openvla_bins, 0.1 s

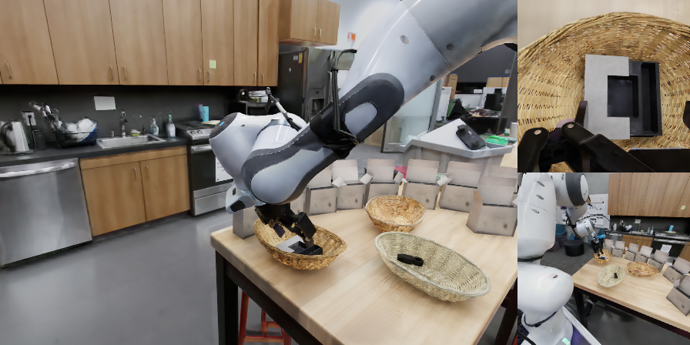R 91 162 688, 46 73 50, 66 9 -74, 88. Camera 423, 1 -95 -31

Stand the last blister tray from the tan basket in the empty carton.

128 128 128 128 128 128 255
